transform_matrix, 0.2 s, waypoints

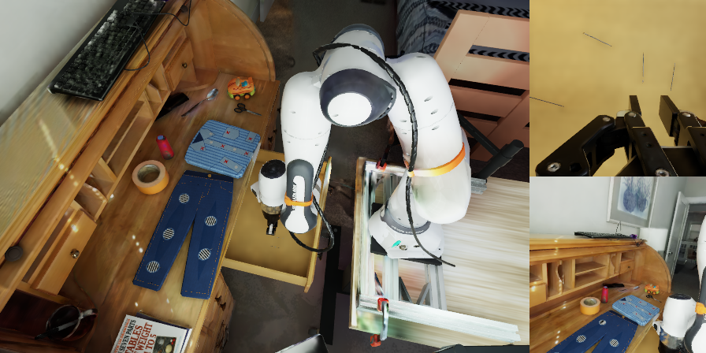R 373 29 73, -4 8 -100, -2 100 8, 26. Camera 315 458 1109, 11 -52 -85, -98 -20 0
matrix: -0.999 -0.023 -0.039 0.373 -0.026 0.996 0.082 0.029 0.037 0.082 -0.996 0.073; gripper: 0.026

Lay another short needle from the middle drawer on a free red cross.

matrix: -0.998 -0.054 -0.013 0.358 -0.055 0.998 0.037 0.035 0.011 0.037 -0.999 0.050
